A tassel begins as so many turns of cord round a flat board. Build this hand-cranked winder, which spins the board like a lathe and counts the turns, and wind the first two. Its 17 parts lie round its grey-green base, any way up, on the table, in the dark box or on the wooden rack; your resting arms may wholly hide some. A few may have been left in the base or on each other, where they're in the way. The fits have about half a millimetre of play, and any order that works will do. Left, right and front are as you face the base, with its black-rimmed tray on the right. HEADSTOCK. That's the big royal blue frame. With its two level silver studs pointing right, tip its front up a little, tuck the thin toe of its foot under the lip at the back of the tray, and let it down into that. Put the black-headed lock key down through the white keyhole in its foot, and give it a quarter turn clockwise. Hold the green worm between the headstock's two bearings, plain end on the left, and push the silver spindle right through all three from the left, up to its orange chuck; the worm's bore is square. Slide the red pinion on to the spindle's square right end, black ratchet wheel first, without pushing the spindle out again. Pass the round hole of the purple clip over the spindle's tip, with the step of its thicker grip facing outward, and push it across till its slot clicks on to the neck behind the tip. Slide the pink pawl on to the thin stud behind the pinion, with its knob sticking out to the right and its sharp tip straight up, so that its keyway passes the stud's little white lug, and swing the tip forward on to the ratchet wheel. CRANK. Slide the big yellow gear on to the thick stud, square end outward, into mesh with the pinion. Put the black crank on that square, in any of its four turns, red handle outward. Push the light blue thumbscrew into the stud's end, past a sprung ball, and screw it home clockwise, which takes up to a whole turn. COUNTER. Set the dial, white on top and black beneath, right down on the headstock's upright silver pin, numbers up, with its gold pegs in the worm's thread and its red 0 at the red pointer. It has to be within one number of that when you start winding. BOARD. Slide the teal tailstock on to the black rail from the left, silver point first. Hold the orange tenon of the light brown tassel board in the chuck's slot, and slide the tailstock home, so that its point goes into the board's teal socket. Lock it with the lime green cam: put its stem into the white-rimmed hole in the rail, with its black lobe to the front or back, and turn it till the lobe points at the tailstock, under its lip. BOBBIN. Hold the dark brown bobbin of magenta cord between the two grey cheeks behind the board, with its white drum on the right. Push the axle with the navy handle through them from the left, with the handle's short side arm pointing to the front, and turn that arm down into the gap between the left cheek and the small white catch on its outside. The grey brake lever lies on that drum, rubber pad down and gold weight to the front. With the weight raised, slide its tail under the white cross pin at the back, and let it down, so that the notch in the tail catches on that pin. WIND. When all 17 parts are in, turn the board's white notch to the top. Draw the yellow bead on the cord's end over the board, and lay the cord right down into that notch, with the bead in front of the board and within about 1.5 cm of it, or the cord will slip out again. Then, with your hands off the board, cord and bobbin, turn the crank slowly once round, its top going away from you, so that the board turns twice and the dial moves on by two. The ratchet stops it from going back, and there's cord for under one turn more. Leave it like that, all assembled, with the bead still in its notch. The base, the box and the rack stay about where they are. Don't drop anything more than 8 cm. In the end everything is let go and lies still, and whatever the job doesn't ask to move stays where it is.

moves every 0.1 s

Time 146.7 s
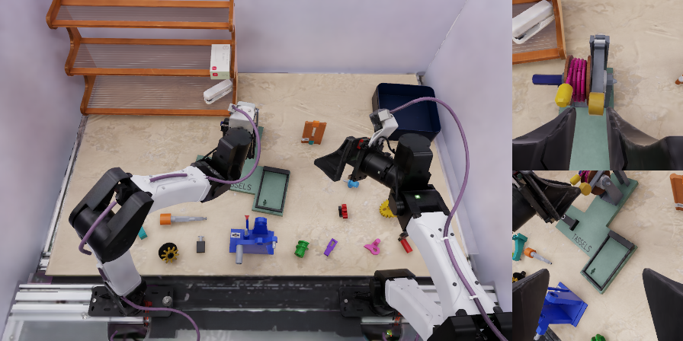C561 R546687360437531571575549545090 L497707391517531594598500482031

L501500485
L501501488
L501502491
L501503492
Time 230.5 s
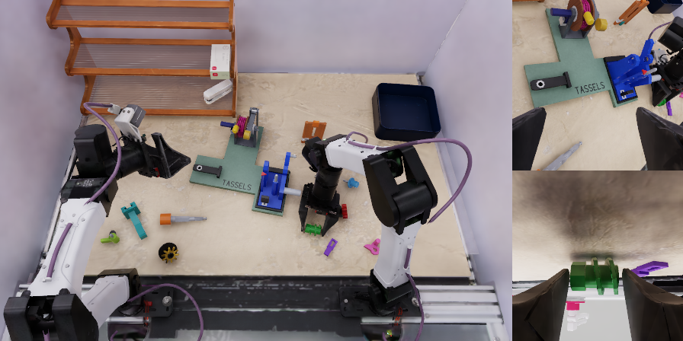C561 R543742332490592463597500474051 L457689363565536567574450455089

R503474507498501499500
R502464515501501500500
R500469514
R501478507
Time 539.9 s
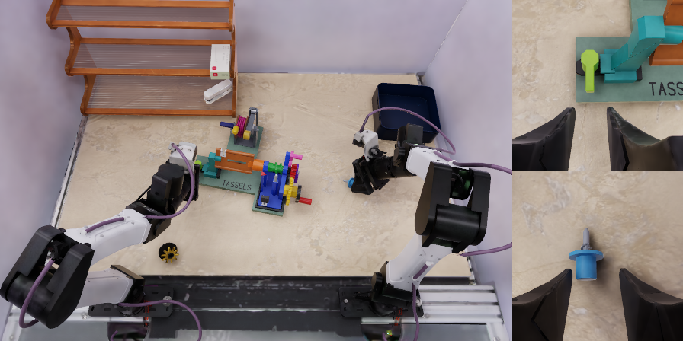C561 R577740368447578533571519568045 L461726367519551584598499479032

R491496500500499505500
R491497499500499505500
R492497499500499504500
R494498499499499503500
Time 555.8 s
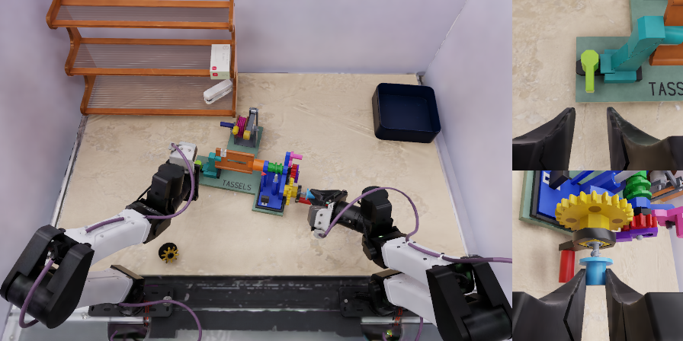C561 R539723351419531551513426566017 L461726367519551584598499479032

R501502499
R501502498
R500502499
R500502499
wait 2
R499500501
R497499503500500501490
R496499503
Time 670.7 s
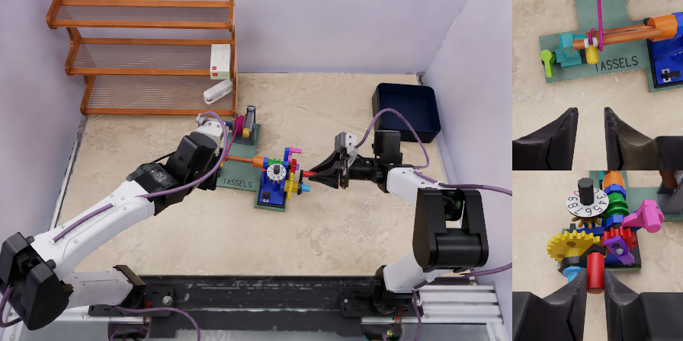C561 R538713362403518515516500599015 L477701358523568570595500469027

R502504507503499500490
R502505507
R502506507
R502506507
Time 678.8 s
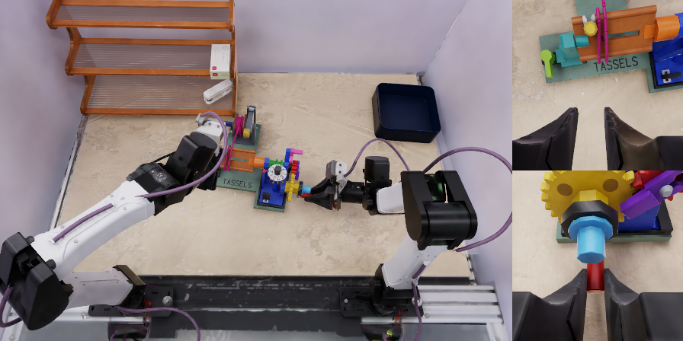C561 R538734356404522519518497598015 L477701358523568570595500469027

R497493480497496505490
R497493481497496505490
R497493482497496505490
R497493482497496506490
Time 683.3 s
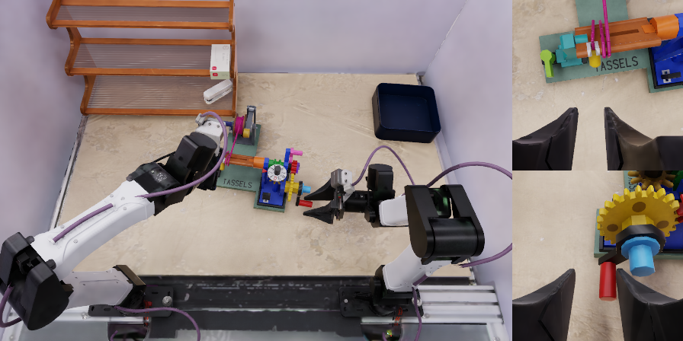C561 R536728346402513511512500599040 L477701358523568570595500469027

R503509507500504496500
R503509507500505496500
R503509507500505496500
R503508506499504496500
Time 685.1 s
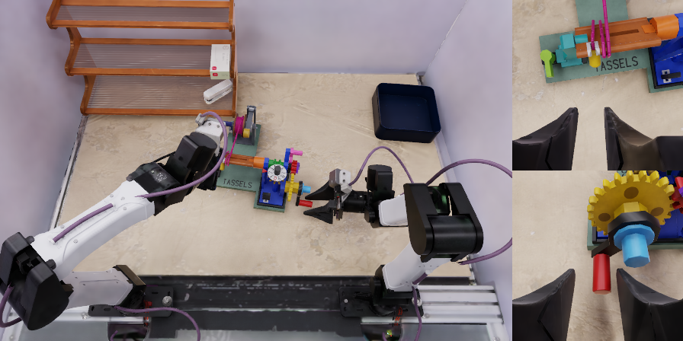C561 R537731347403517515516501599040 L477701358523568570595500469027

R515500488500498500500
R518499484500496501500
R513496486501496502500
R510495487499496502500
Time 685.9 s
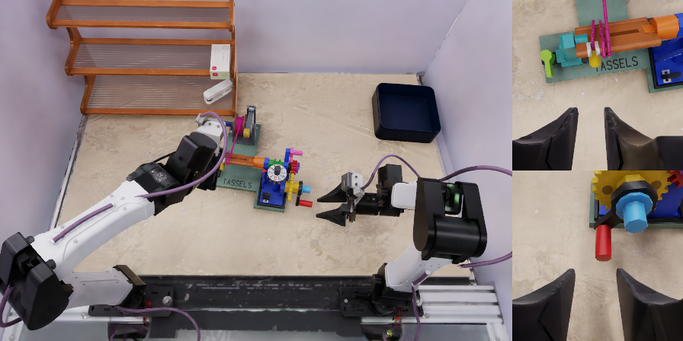C561 R545731345403520515515498599040 L477701358523568570595500469027

R506493498498500504500
R506492499498500504500
R504492499498501504500
R502493499498501504500
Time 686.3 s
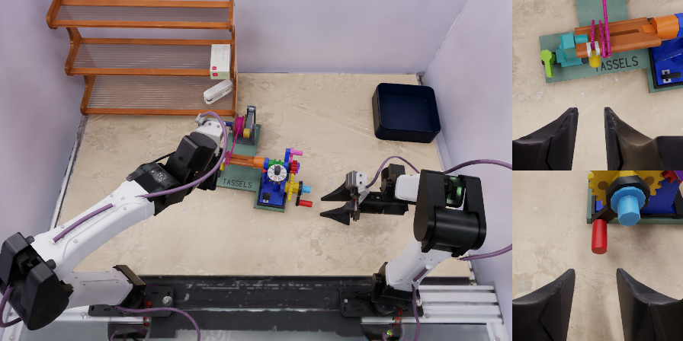C561 R548730346403520515515498599040 L477701358523568570595500469027

R500494498498501504500
R499494498498500504500
R499494499498500504500
R499495500498501504500
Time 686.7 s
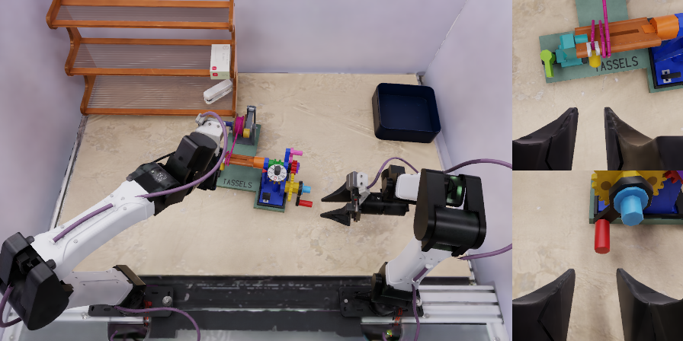C561 R548730345403520514514498599040 L477701358523568570595500469027

R499495500498501504500
R499496500498501504500
R499497500498501503500
R500498500
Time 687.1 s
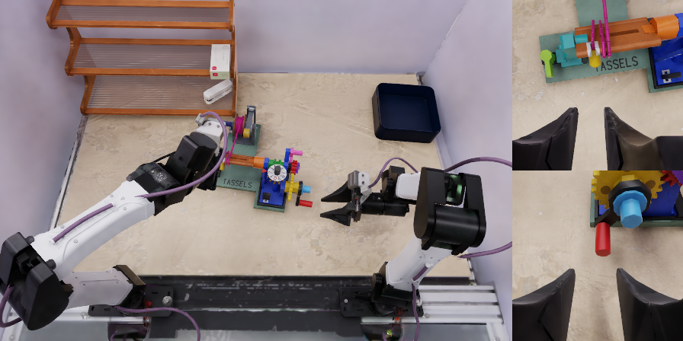C561 R547729345403517515515501599040 L477701358523568570595500469027

R500498501
hold
hold
hold
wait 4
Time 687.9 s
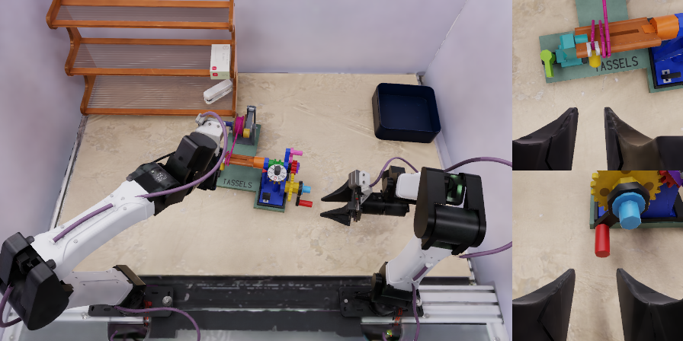C561 R547729345402516515515501599040 L477701358523568570595500469027

hold
hold
hold
hold
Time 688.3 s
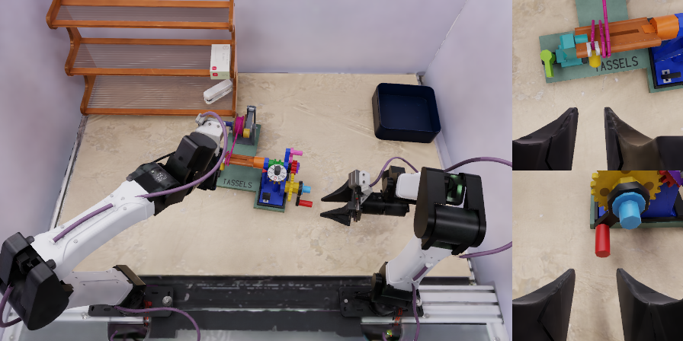C561 R547729345402516515515502599040 L477701358523568570595500469027

hold
hold
hold
hold
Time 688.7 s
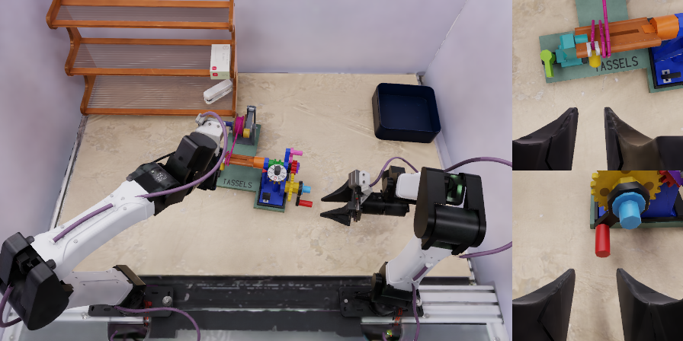C561 R547729345402516515515502599040 L477701358523568570595500469027

done
